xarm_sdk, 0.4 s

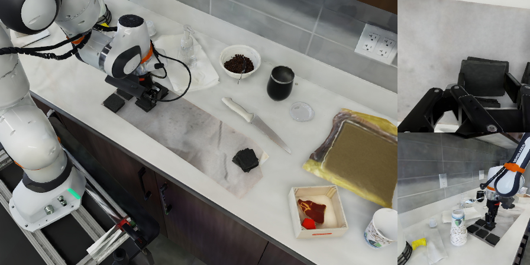R 389 66 34, 0 0 -100, -25 97 0, 52. Camera -50 -661 1043, 39 41 -82, 72 -69 0
arm.set_servo_cartesian([389.0, 66.2, 33.9, -179.9, -0.2, -165.5])
arm.set_gripper_position(525)

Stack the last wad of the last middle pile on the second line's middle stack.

arm.set_servo_cartesian([389.5, 73.0, 24.5, -180.0, -0.1, -166.6])
arm.set_gripper_position(117)
